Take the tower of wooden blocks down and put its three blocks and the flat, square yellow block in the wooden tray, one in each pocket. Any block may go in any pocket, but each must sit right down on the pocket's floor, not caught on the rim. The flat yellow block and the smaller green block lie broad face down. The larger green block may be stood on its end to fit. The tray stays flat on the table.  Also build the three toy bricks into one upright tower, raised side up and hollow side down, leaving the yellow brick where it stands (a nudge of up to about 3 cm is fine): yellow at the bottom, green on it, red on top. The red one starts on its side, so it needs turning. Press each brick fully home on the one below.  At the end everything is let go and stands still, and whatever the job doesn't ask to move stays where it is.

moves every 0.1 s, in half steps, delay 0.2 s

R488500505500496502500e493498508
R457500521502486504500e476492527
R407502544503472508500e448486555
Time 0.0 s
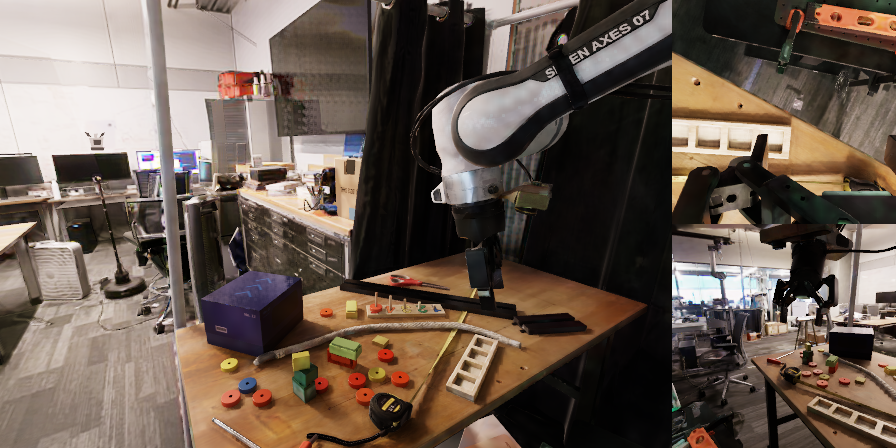C515 R561569376521597485448498415081e621467300

R345508566503456514500e410484588
R288520578503442516500e372486616
R244538577501432518500e339498634
R302538557499448512500e367502608
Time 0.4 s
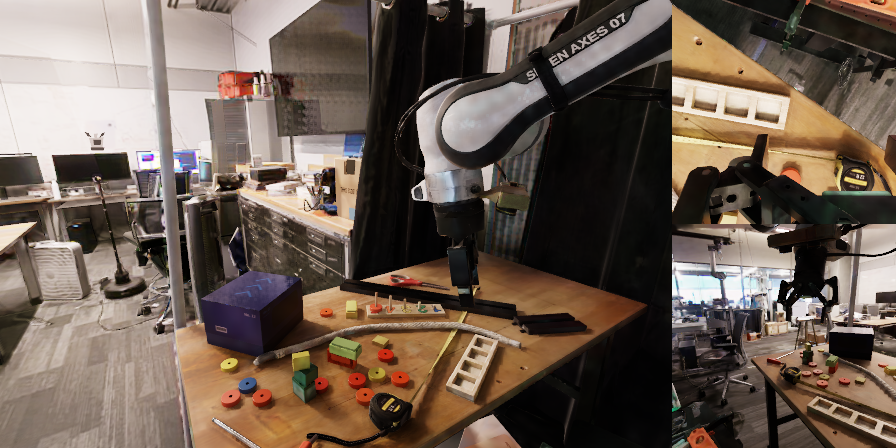C515 R546569383516598493463499407081e615466306

R287554546497446512500e353518607
R271564537499440516500e347534598
R248572524499434522500e340550594
R251580508499438520500e342560584
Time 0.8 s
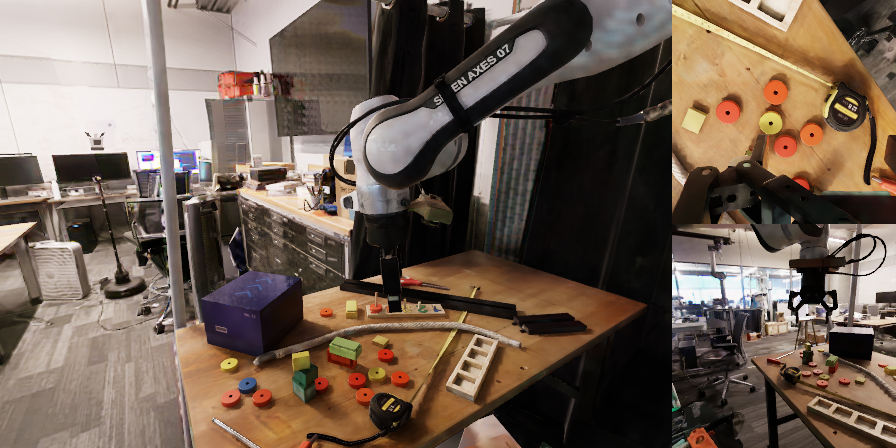C515 R510577389509600499497499400081e593468321

R288576498499448516500e361562567
R346558502499462512500e397552547
R407532508497478508500e436536530
R451508513498488506500
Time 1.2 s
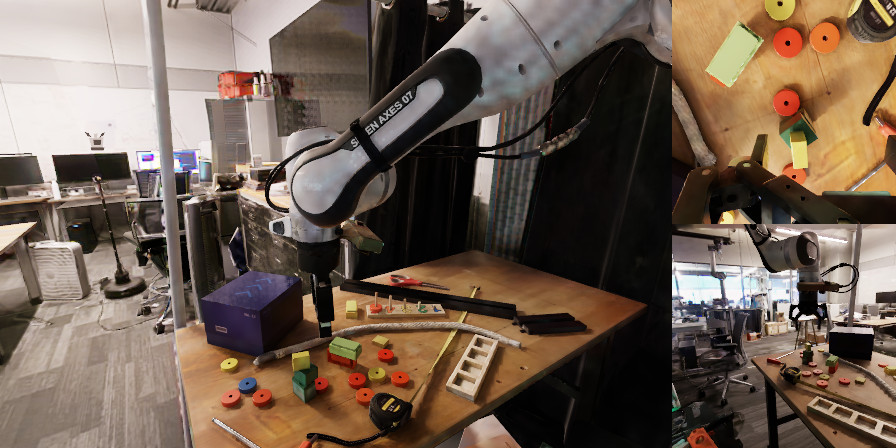C515 R483588387503600501521500402081e578473329

R475492514498494506500
R483488511500496504500
R488488507
R490492505
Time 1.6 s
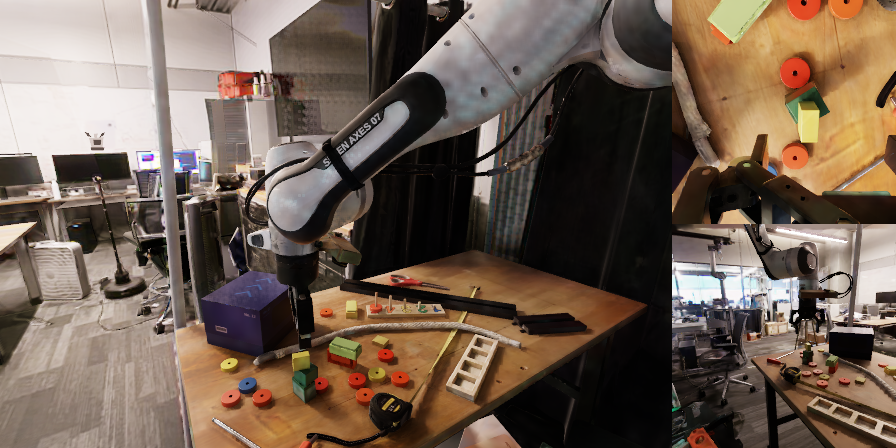C515 R478590388502600501525500403081e573476332

R492494503
R496498504
hold
hold
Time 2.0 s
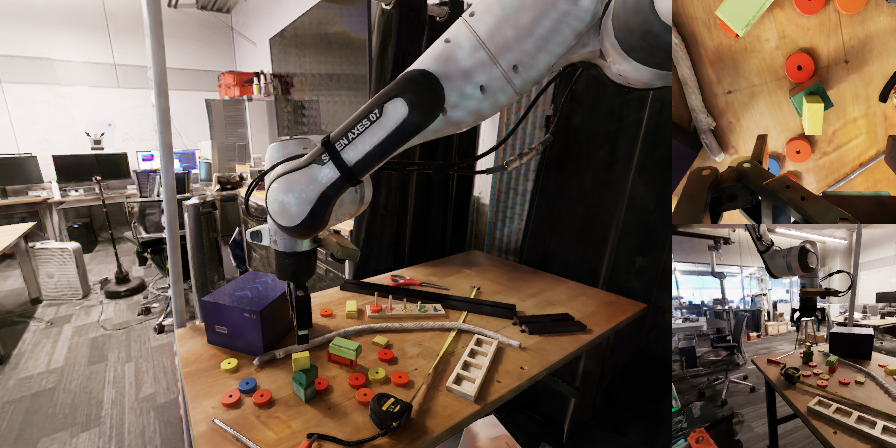C515 R477589389500600501526501403081e573476332

hold
hold
hold
hold
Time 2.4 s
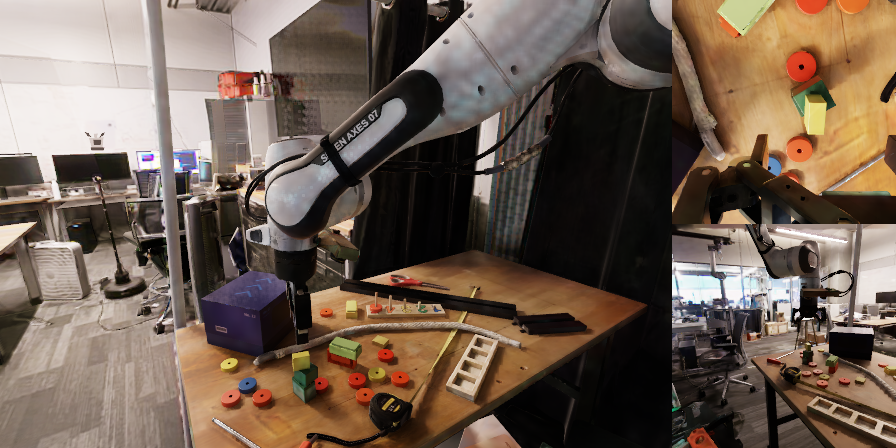C515 R477589389500600501526501403081e572476332

hold
hold
R502520498498502500460
R500536498498502500460
R500548500500502500460
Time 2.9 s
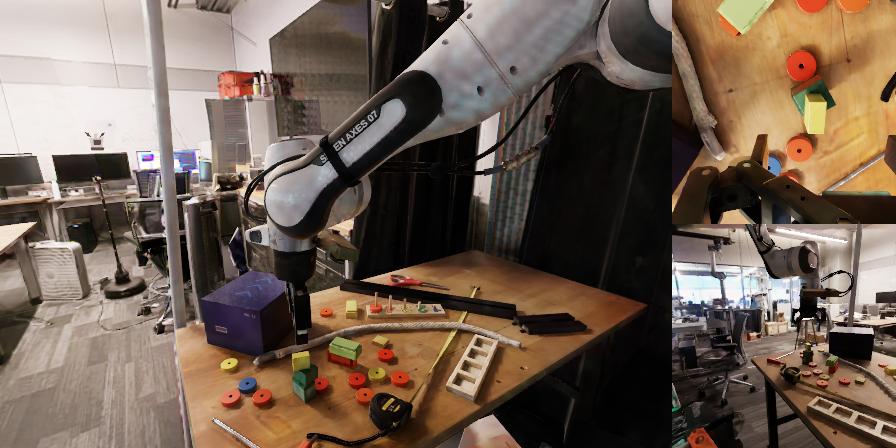C515 R477589389500600500526500403079e572477332

R498550502502502502468
R496546502502502504477
R498538502502502504486
R500530500502500504495
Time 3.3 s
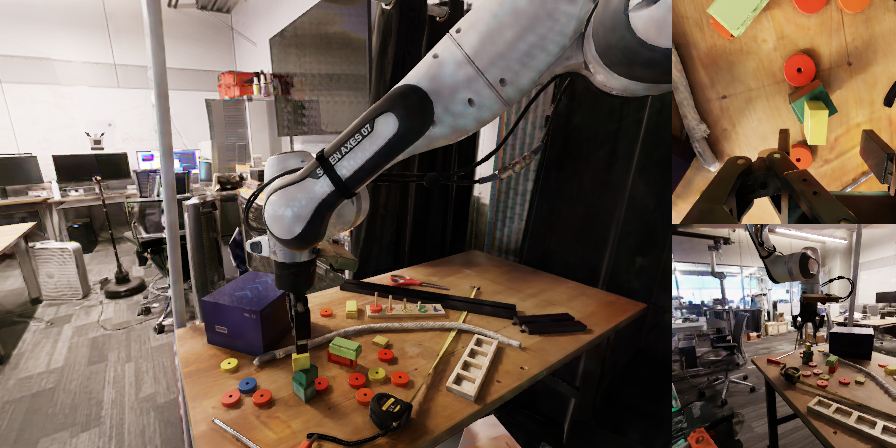C515 R477596388502600499525499403043e570478333

R502522500
R502520500
R502520498
R502522498
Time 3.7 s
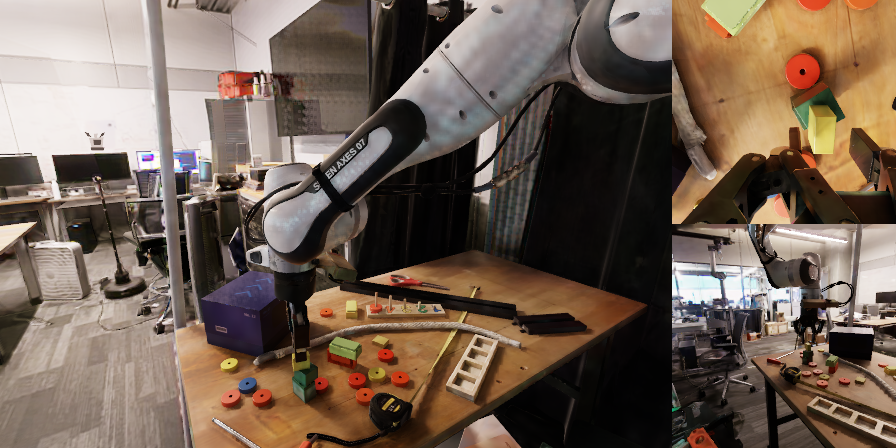C515 R477599389502600499525499403037e568480334

R502520498
R502514498
R502510498
R502506498
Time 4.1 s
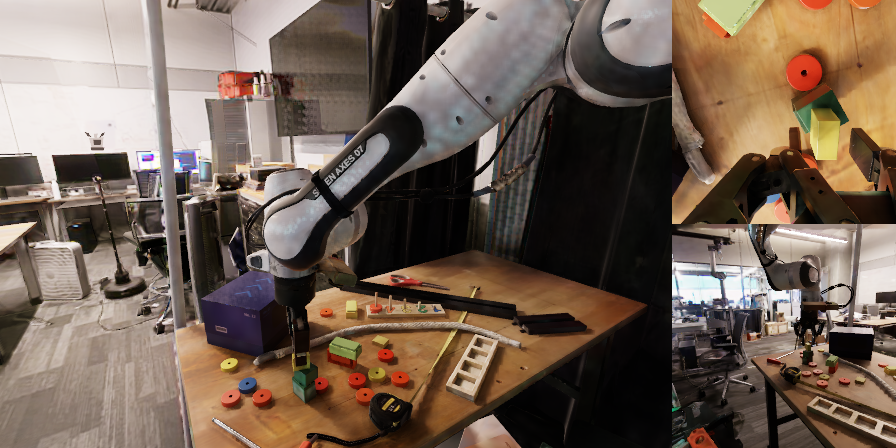C515 R477602389502600499525499403037e567480335

R502504498
R504504498
R506500496
R504496496
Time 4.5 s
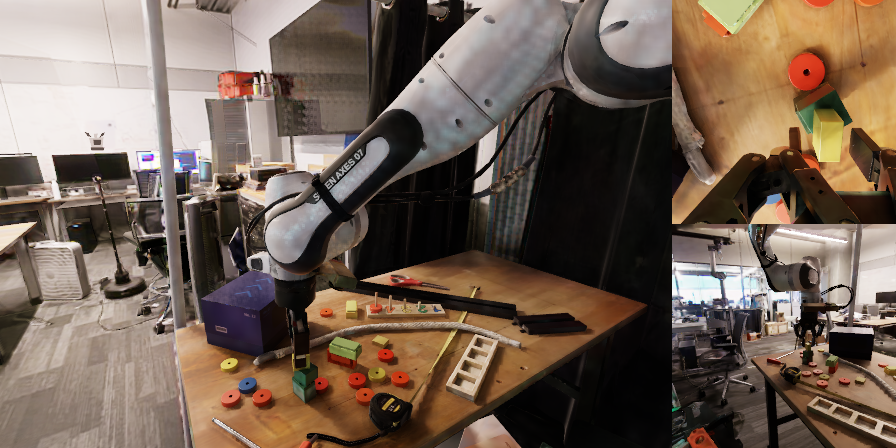C515 R476603389500600500525500403037e567481335

R504494496
R504492498
R504492498
R502494498
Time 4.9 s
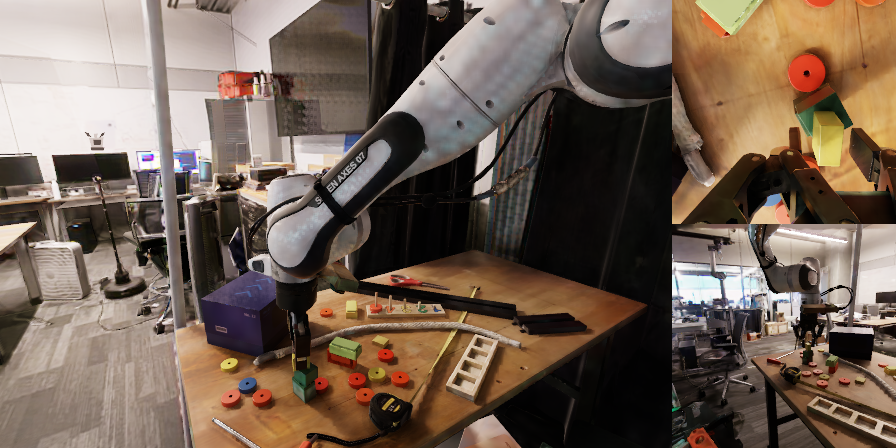C515 R477603389500600500525500403037e567480335

hold
hold
hold
hold
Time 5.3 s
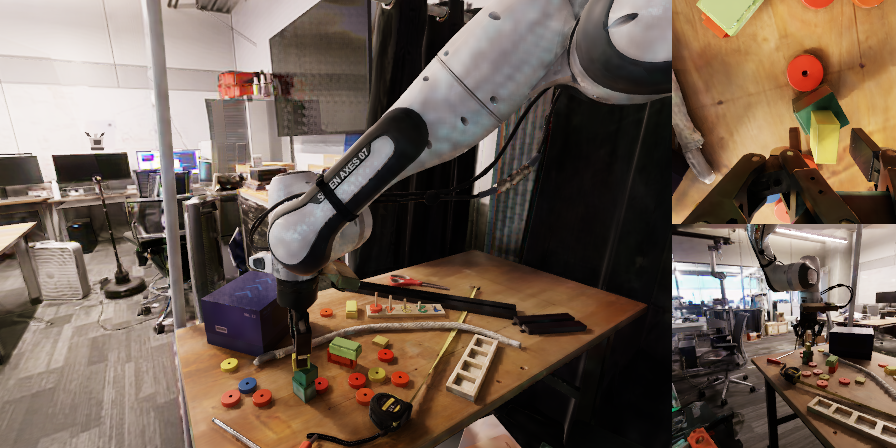C515 R477602389499600500525500403037e568480334

R500502500500500500462
R500502500500500500462
R500502500500500500465
R498500500500500500475
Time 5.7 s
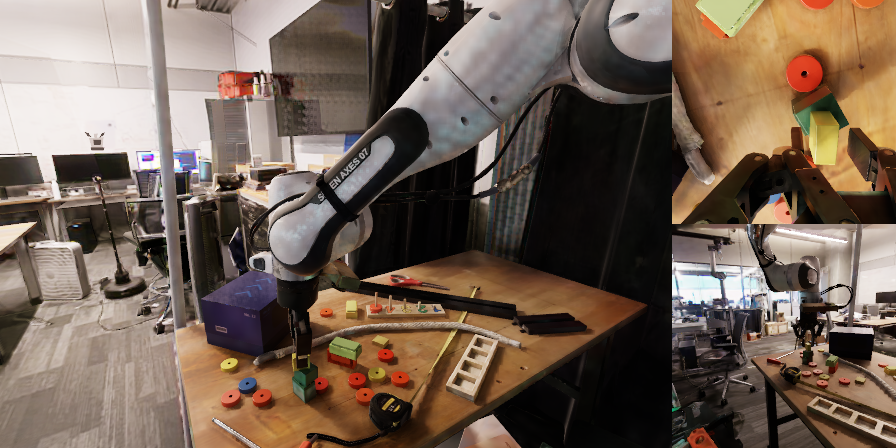C515 R477602388500600500525500403021e568480334

R498500502500500500483
R498500502500500500485
R498478502500500500485
R498454502500500500485
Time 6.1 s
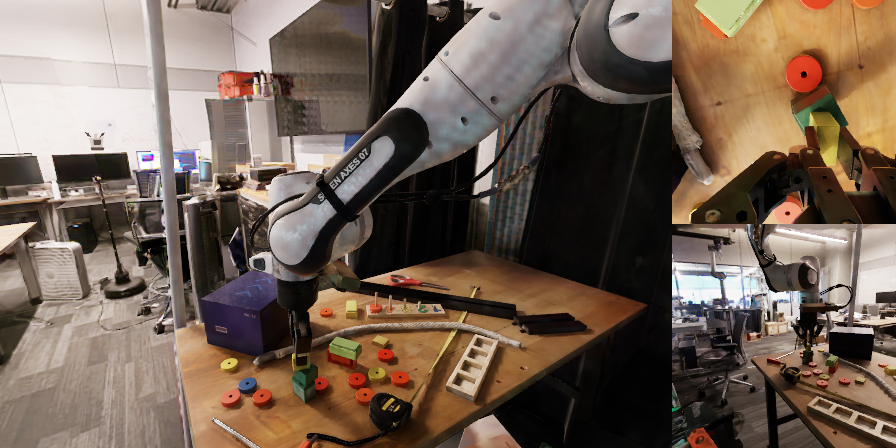C515 R477602388500600500525500403015e569479334

R498418502
R502390500
R502408498
R504440498
R504474498
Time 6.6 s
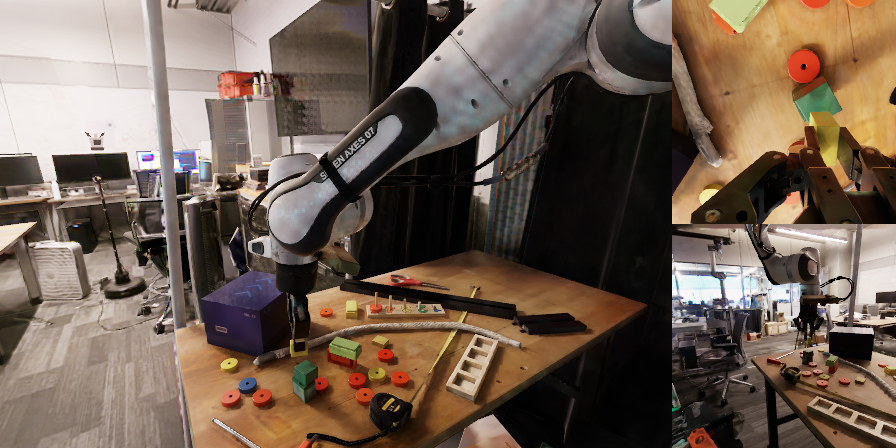C515 R477589389498600501525501403015e572477332

R502496500
R502504500
R502504500
hold
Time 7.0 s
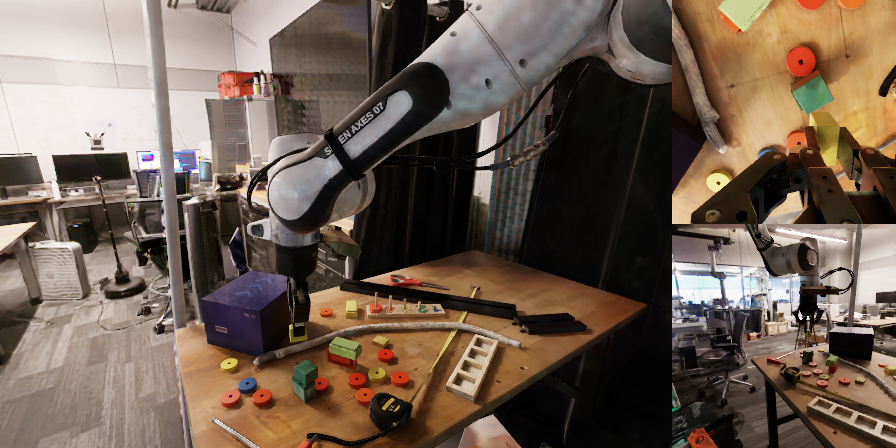C515 R477587388498600500525501403015e574475331

R496502504
R494500506
R494500506
R496500506
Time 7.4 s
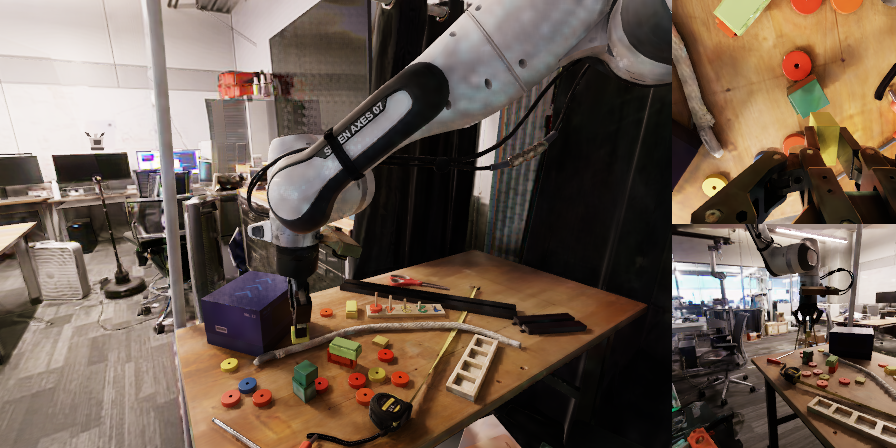C515 R478587388499600500526500403015e574476331

hold
hold
hold
hold
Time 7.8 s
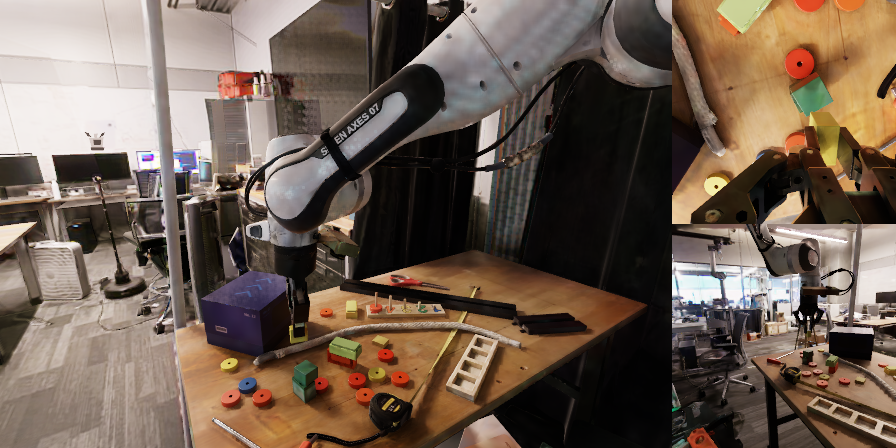C515 R477587389499600500525500403015e573476332

hold
R515502513500506498490e506498500
R555508548500516500490e522492507
R616518596502532500490e543486515
R689530639502550500490e569478519
R758540657502564500490e593468514
R708526606504550502490e580470501
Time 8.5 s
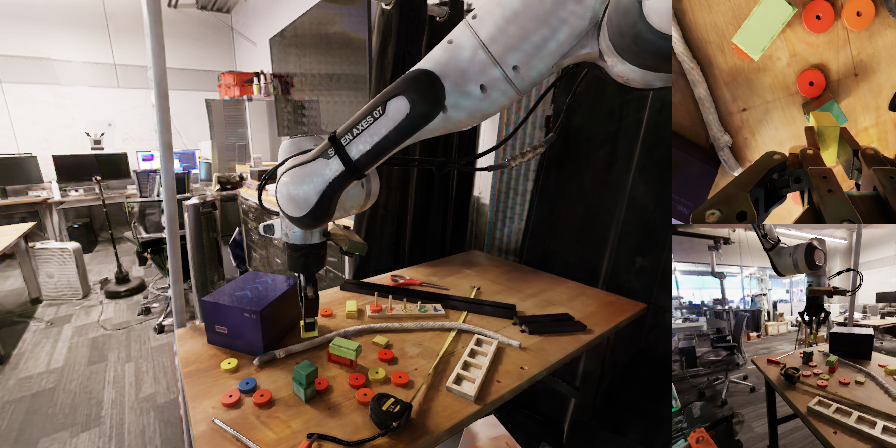C515 R488590400501600499514499401015e576476335

R735526585506556504490e591466484
R757528559506562504490e596464468
R796534541506570504490e603462457
R725524517506554502490e581468457
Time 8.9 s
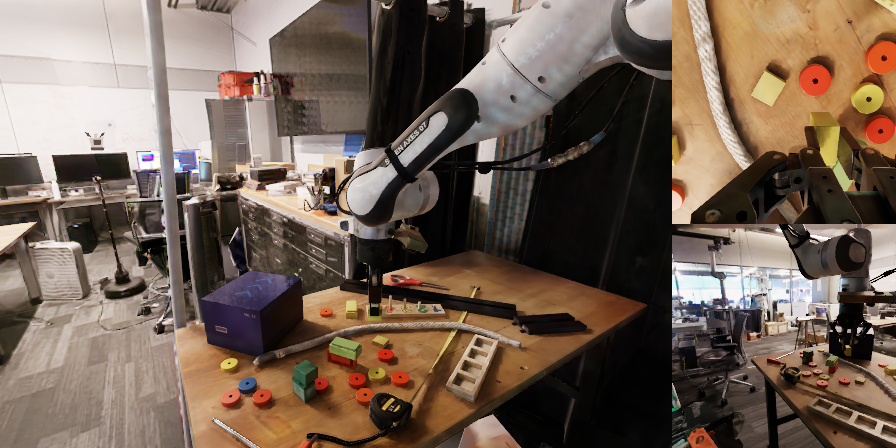C515 R524596422501600498484498401015e587473338

R717522494508554503490e574470447
R690520472508550503490e562474440
R675520461508548503490e554476439
R637514461508538503490e542480445
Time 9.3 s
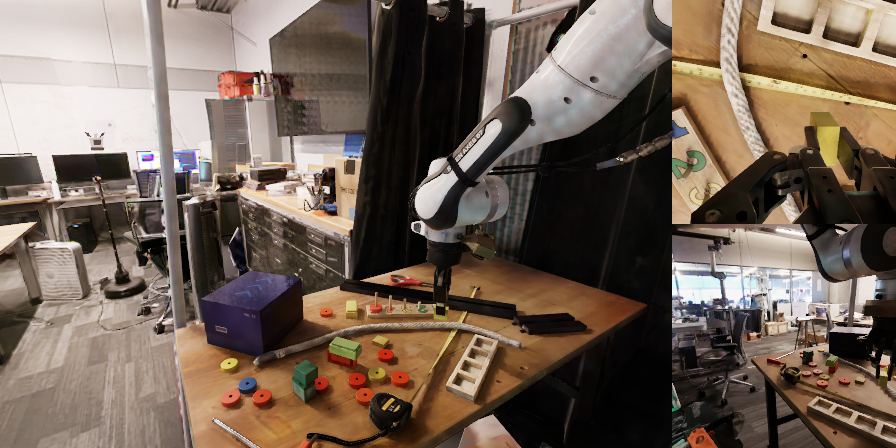C515 R562601427501600497456498410015e598470337

R576504465508524503490e525484452
R526496472508512503490
R499492480508506503490
R493492484508504503490
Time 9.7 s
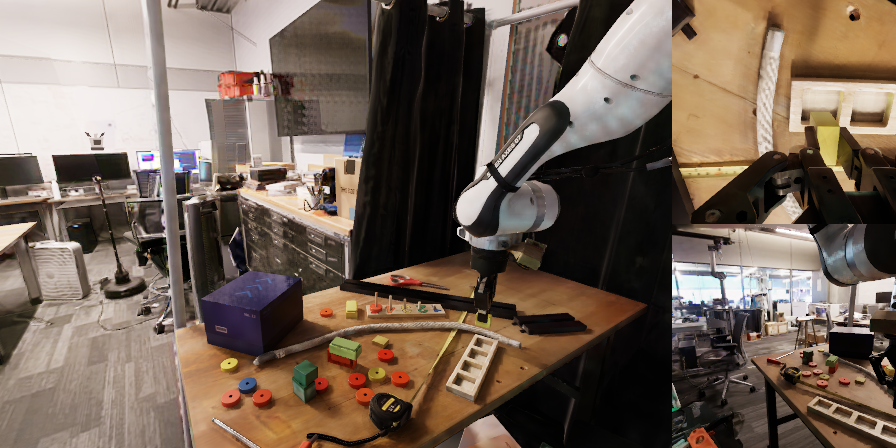C515 R580604425501600497444498417015e602469333

R493494486508504503490
R495494486506504502490
R495494486504504500490
R497494490
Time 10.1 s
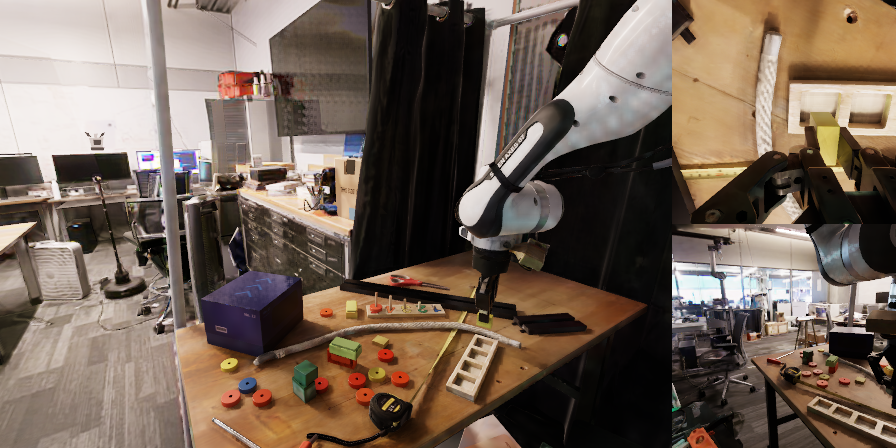C515 R580604424500600499443499418015e603468331

R496496494
hold
hold
R502502504
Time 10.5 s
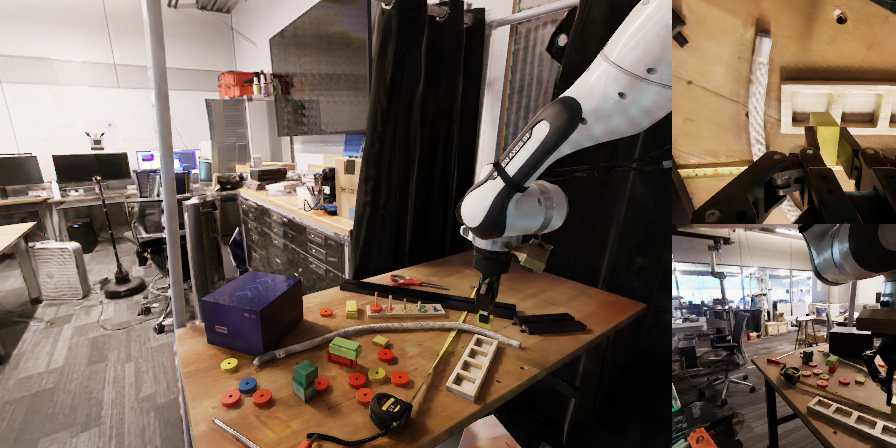C515 R579602422500600500442500419015e603468330

R502502504
R502502504
R502502504
R502502504
R502502504
R502502504
R502524504
R502540502
R502546502
R502552500
R502548500
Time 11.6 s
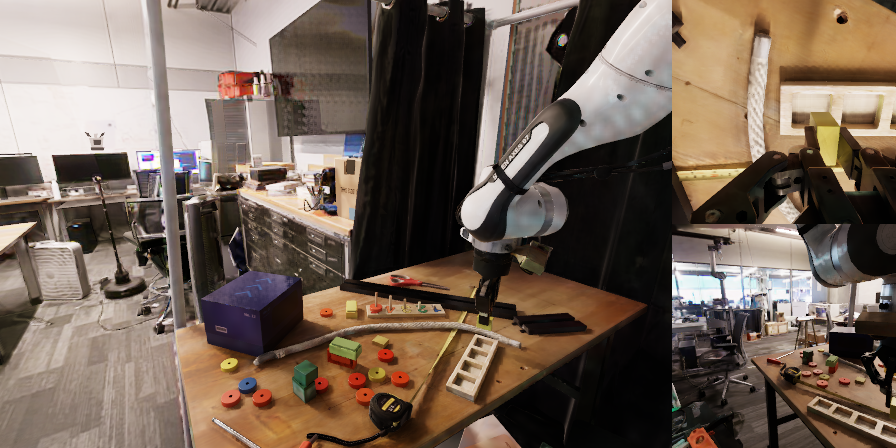C515 R579605422500600500442500419015e603468331

R502542500
R502532500
R502526500
R502522500
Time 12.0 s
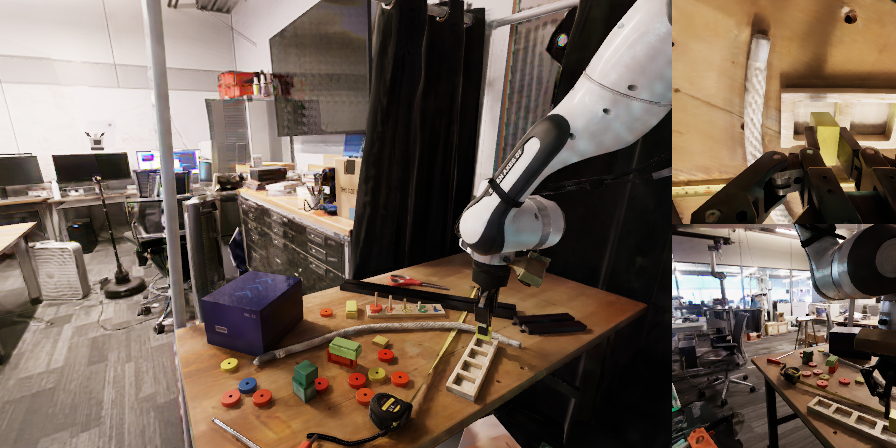C515 R579611422500600500442500419015e602470336

R502522500
R502522500
R502524500
R502518500
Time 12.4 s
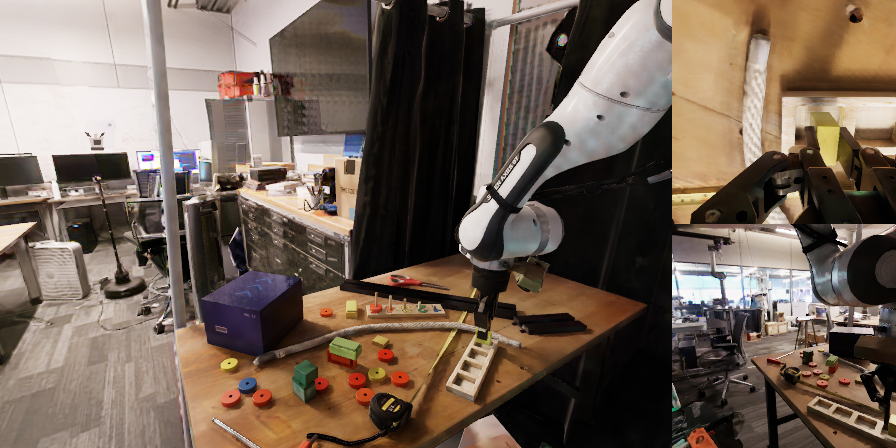C515 R579614422500600500442500419015e601470338

R502514500
R502508500
R502506500
R502504500
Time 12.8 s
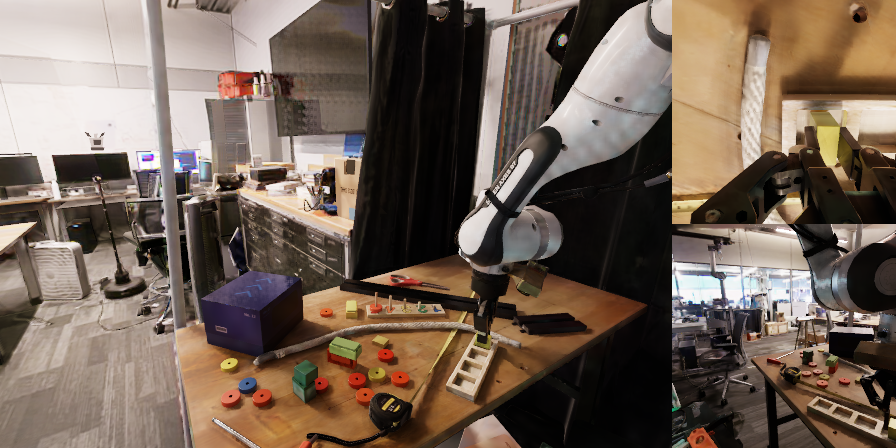C515 R579616422500600500442500419015e601471339

R502504500
R502504500
hold
hold
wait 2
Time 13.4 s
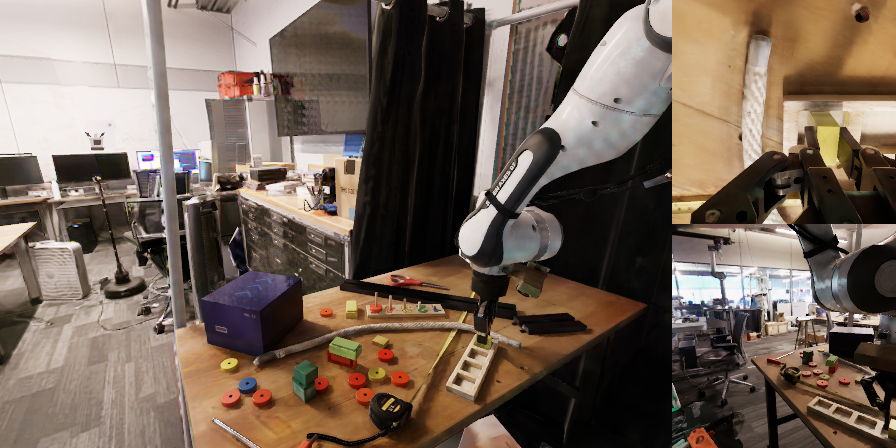C515 R579616423500600500442500419015e601471340

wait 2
R500498498500500500538
R500498498500500500538
R500482498500500502538
R500464498500500502529
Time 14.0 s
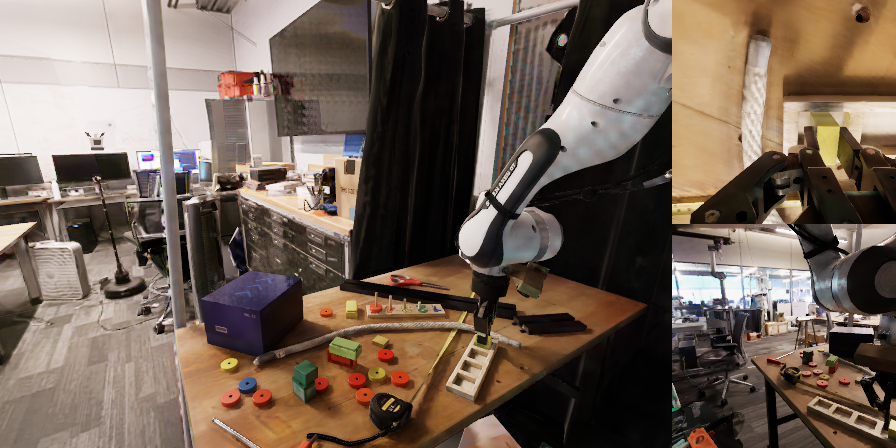C515 R579616423500600500442500419028e601471339

R500436498500500502521
R500412496500500500513
R500422494
R501442492
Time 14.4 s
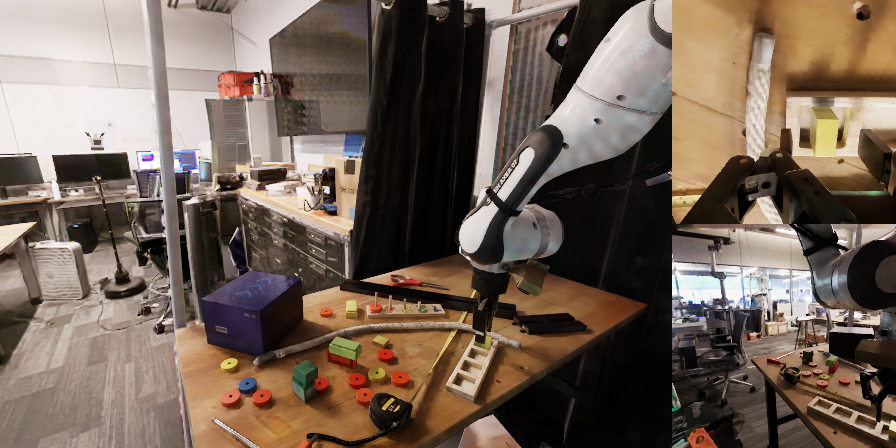C515 R579612423500600501442501419054e601470337

R501466492
R501484490
R503492490
R503492490
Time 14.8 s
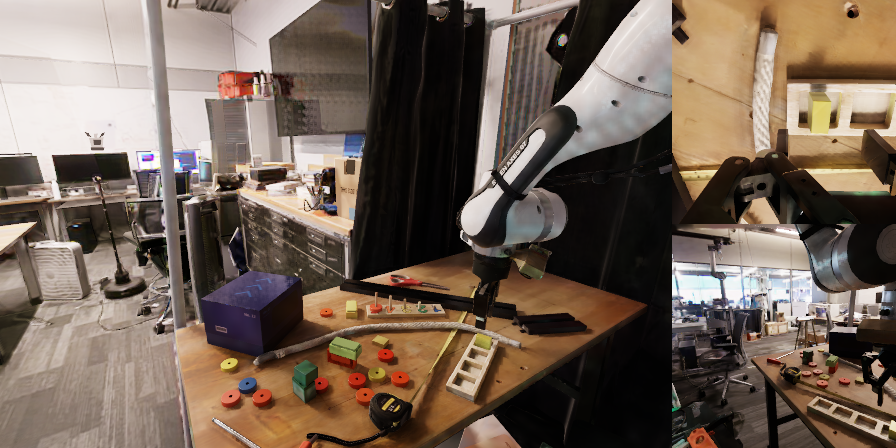C515 R579606424500600502442501419054e603468332

R501492492
R500490496
R500492500
R500494502
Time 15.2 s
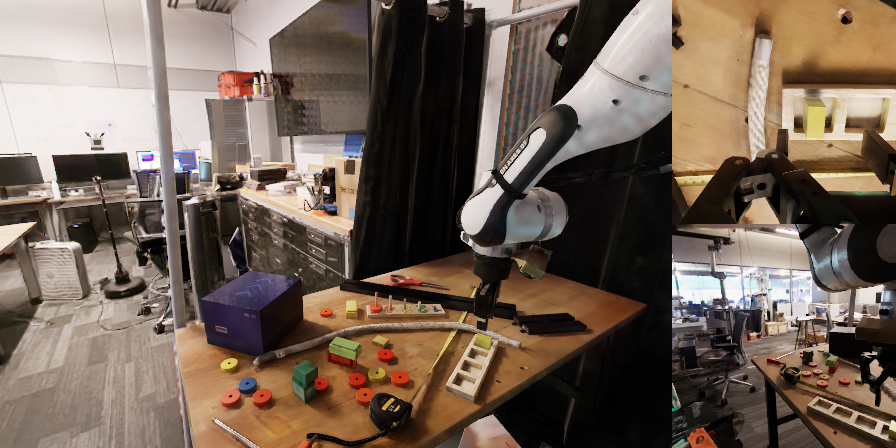C515 R579606422500600500442500419054e603468331

hold
hold
hold
hold
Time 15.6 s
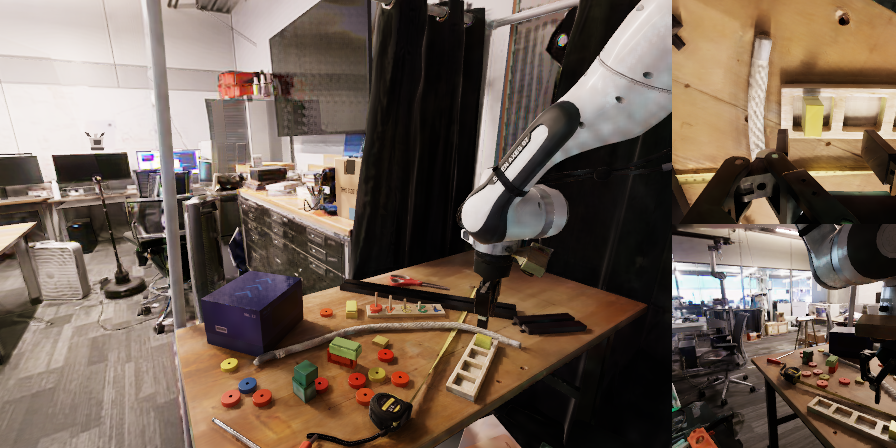C515 R579604422500600501442500419054e602468331

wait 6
R490502503e498502506
R462500506e491504511
R417496509500502500500e481506519
R367492509498504500500e466510528
R317490504498506500500e452514533
R280490492498508500500e437520538
R255490476498508500500e425524537
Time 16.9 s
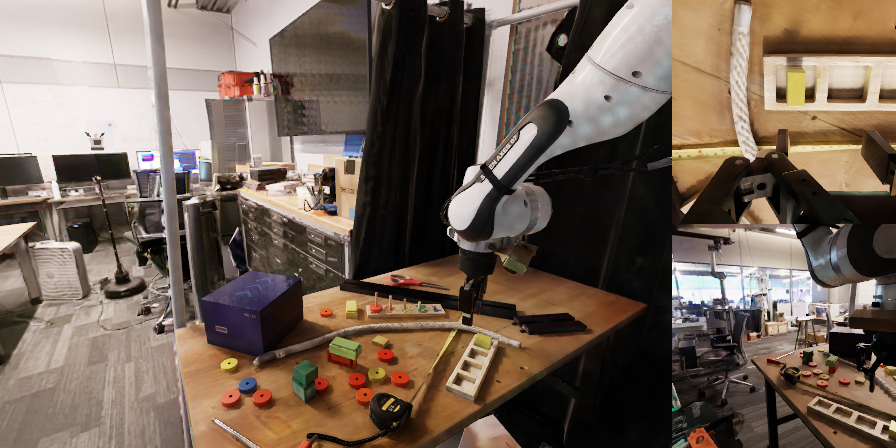C515 R564602423500600501440500420054e599469332

R242492455498510500500e416528533
R242494433498510500500e408530524
R247496413500512498500e405532516
R264498396500512498500e405534506
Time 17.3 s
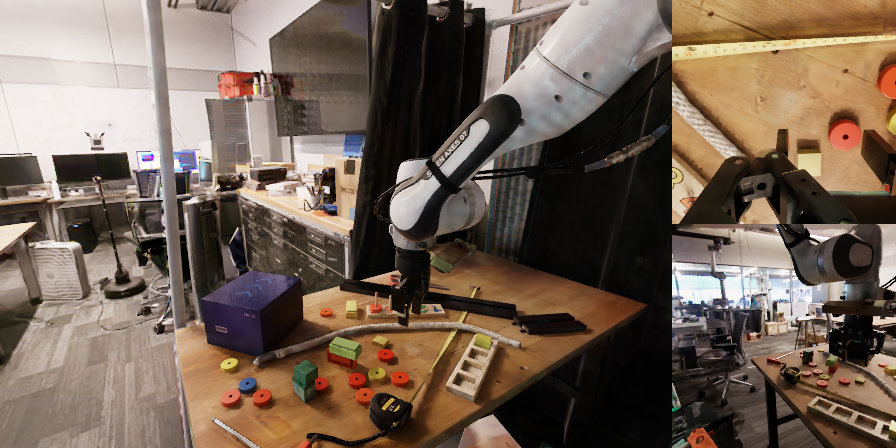C515 R525599415499600500437500422054e589471334

R291500390500510498500e410534498
R324502396498510498500e420532493
R365504415500508498500e434528494
R413506448500506498500e452522497
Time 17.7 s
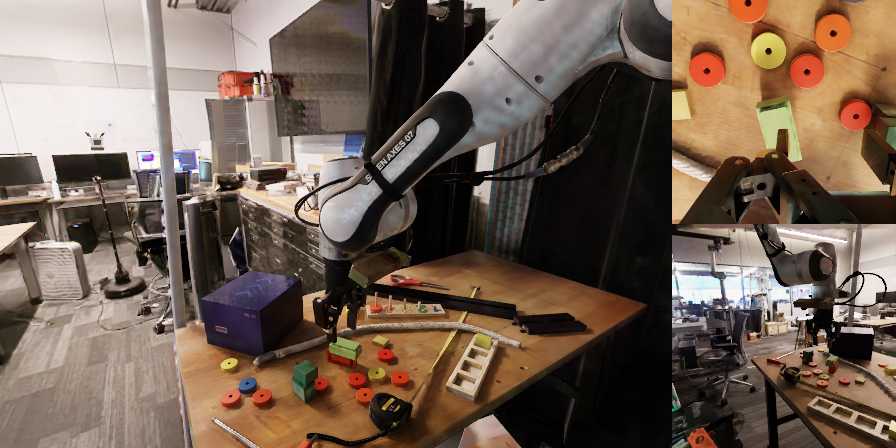C515 R490597395499600500434500425054e578475334

R457508481e470516500
R486508503
R499506514
R501506512
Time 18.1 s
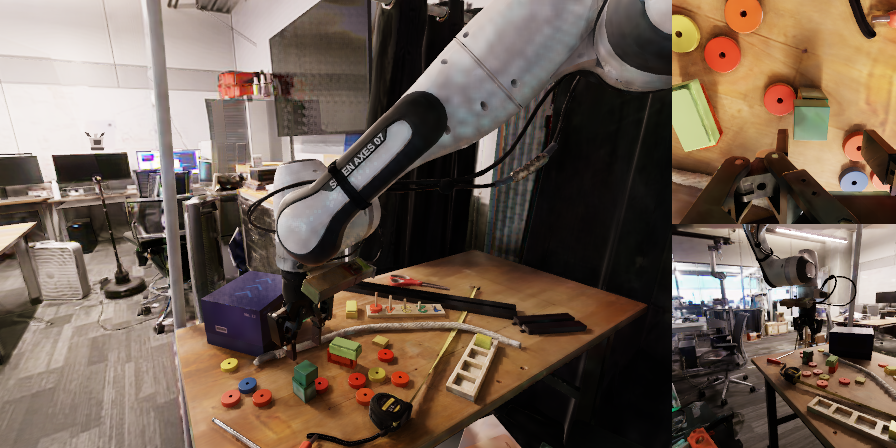C515 R479597388499600500433500426054e572477333

R500506506
R496506500
R496504498
R496502498
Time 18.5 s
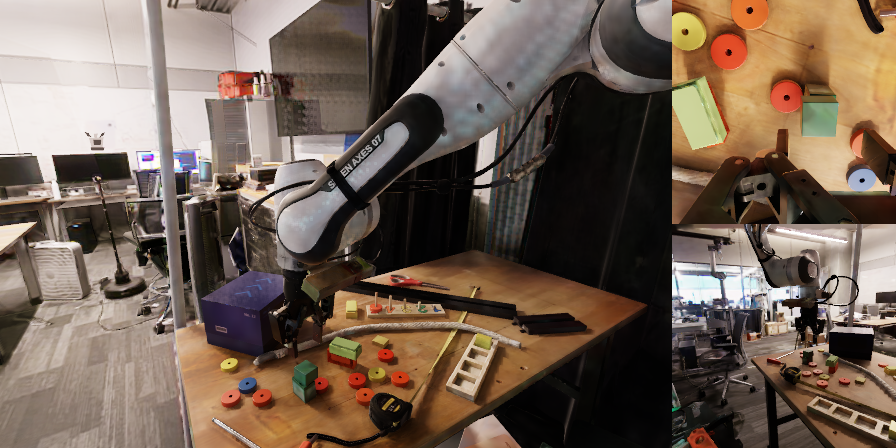C515 R480598389500600501432500427054e571477333

hold
hold
hold
hold
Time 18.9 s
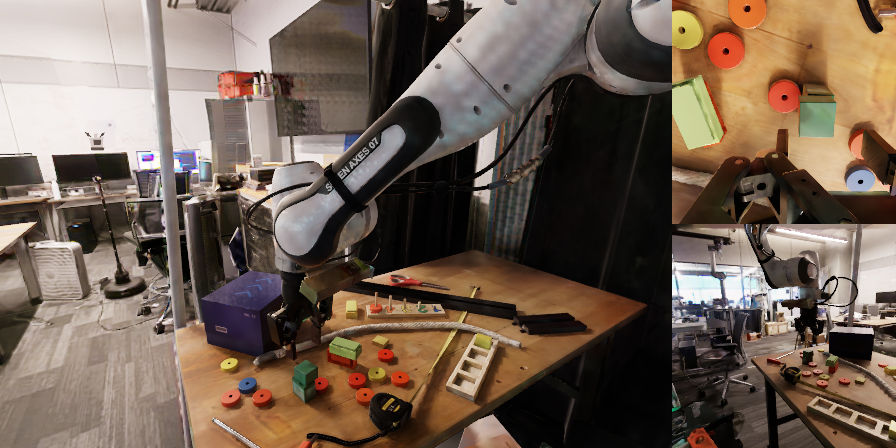C515 R479598389500600501432501427054e570478333

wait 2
R500518498
R500532498
R500542498
R498544498
R494538500
R494532502
R494526502
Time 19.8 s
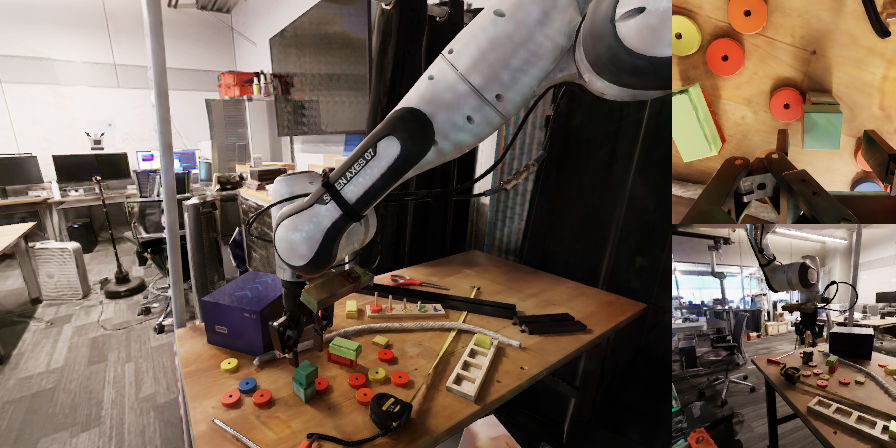C515 R480603389502600500432501427054e569479334

R494518502
R494518502
R494520500
R494520500
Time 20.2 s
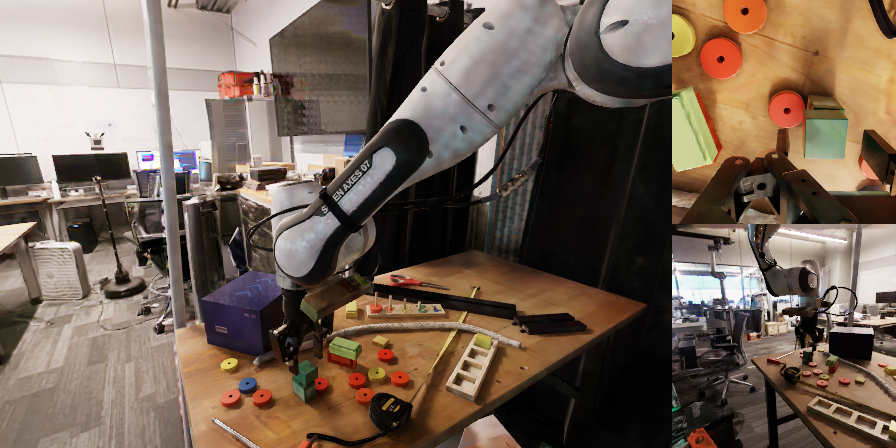C515 R480606389502600499432501427054e567481335

R496516500
R496512500
R496506500
R496504500
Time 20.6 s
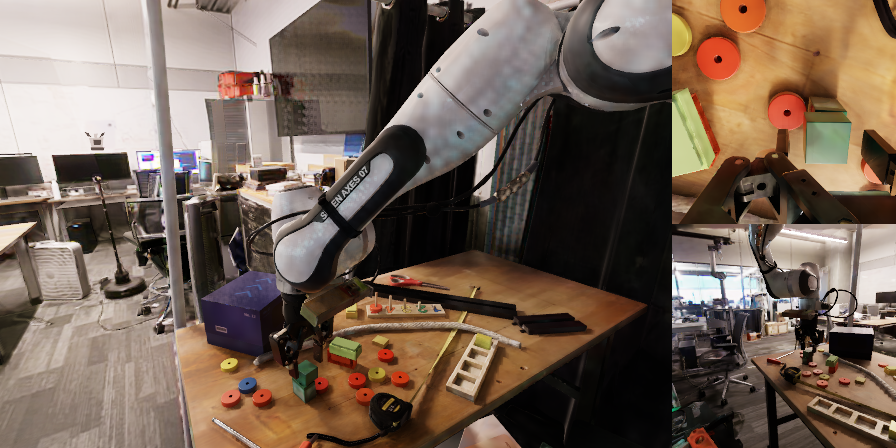C515 R480608389502600499432501427054e566481336

R496504500
R496504500
R498504498
R500504496
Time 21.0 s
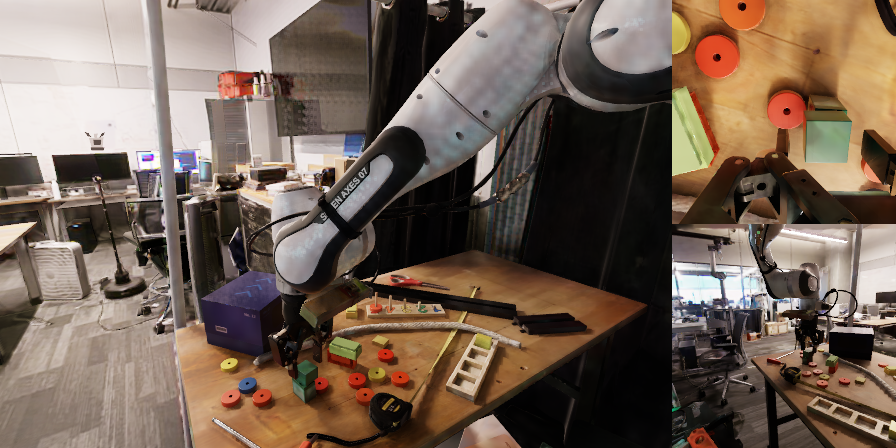C515 R479608389501600500432501427054e566481336

R502502496
R502500496
hold
R500496498
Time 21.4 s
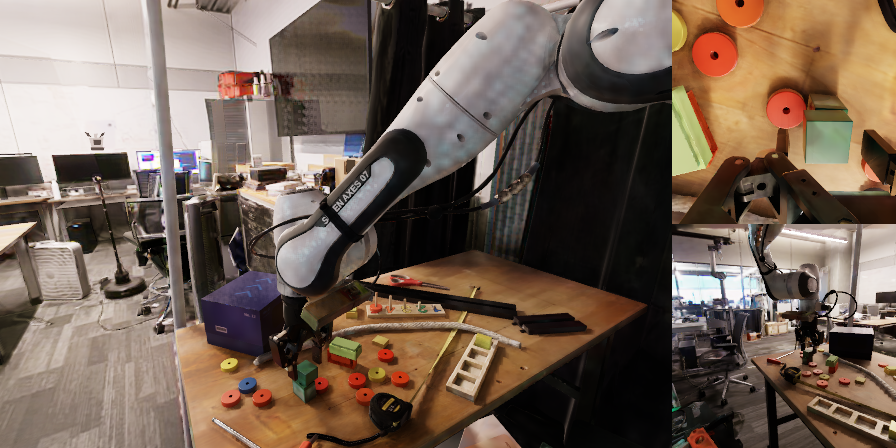C515 R479609389500600501432500427054e566481336

R500496498
R500496498
R500496498500498500460
R500496498500498500460
R502496498500498500460
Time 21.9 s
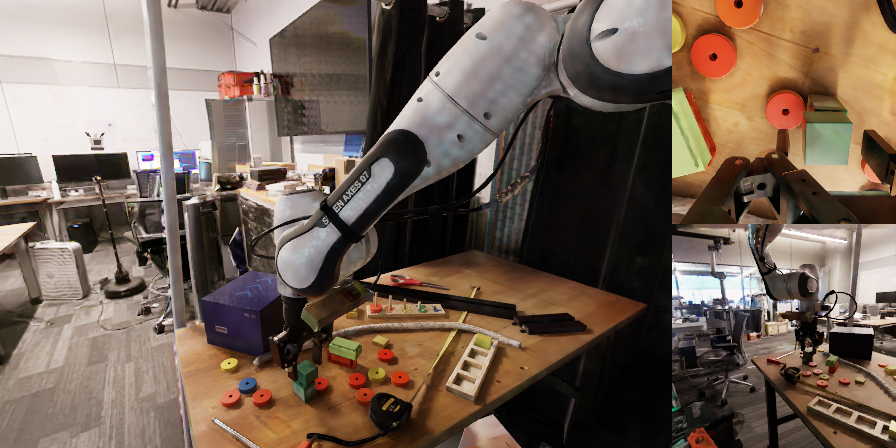C515 R479609389500600500432500427046e566481336

R502496500500498500460
R502496500500500500467
R502498500500500500469
R502476498500500500469
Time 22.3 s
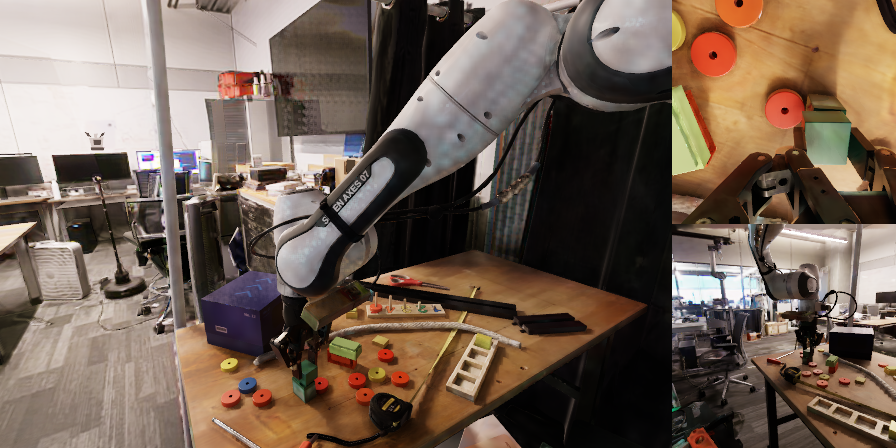C515 R479609389500600501432500426031e567481335

R502454498500500500469
R504420498
R506394496
R508414497
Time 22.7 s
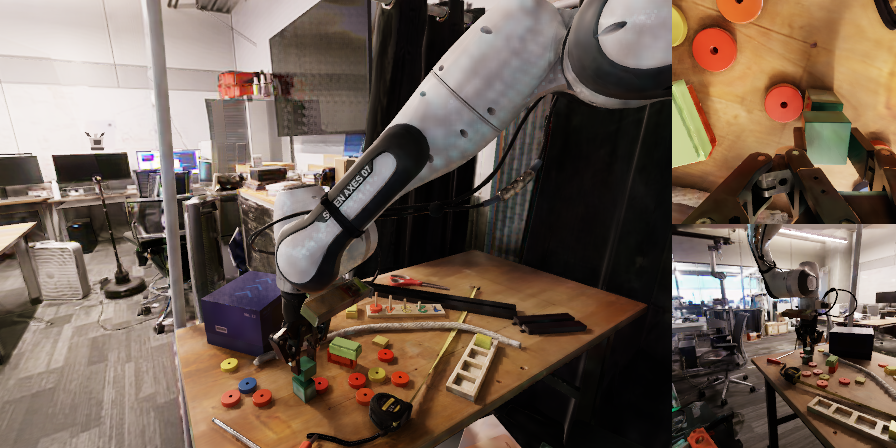C515 R478605389499600501432500426031e569479334

R506444498
R504478498
R502500500496500494490
R502508500496500494490
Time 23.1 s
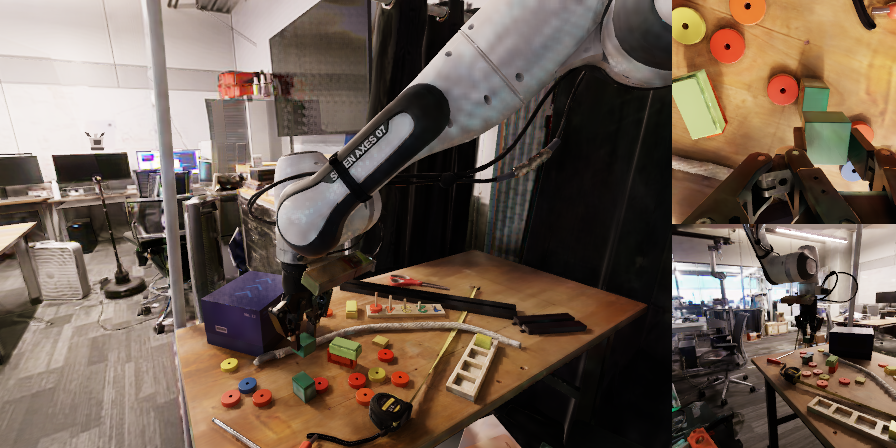C515 R479593389498600502432500426031e573476332

R498506504
R494504506
R491502507
R491500507
